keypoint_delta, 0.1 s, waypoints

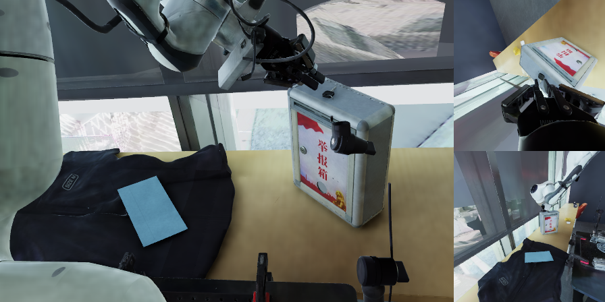R 121 420 767, 76 63 -14, -55 75 37, 21. Camera 739, -8 60 80, 99 14 0

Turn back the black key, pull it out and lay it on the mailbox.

R468461507515478487486520508
